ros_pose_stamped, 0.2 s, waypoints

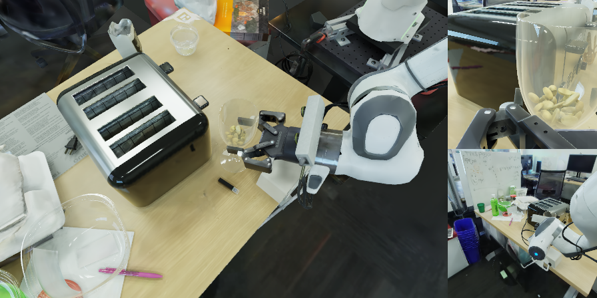R 618 1 130, 49 -84 -21, -86 -50 -1, 74. Camera 831 204 632, -30 -34 -89, -75 66 1
pose: {position: {x: 0.6175, y: 0.0009, z: 0.1297}, orientation: {x: 0.673, y: -0.392, z: 0.546, w: 0.309}}
gripper: {position: 0.0739}

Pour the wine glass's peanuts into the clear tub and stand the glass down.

pose: {position: {x: 0.6122, y: 0.0079, z: 0.1614}, orientation: {x: 0.673, y: -0.388, z: 0.546, w: 0.314}}
gripper: {position: 0.0645}
